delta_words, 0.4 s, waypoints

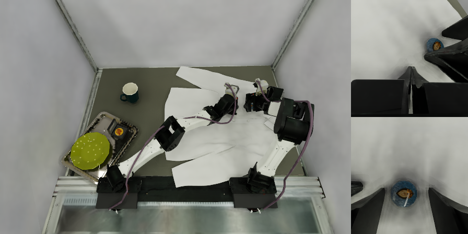R 404 926 616, -19 63 75, 97 0 24, 73. L 318 929 605, 68 37 64, 73 -37 -57, 0. Camera 949, -3 86 50, 100 3 0

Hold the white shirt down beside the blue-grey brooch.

R left 4 down 7 near 6 tipnear 1 open 1 L left 1 down 28 near 12 tipnear 3 cw 1 tipleft 3
